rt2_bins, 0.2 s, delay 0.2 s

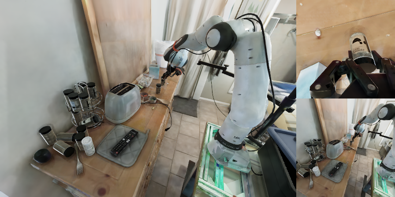R 556 -408 84, 39 -4 -92, 12 99 0, 44. Camera 208 596 551, 37 -75 -55, -87 -48 6

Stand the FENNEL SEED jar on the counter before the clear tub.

0 128 128 124 129 127 128 245
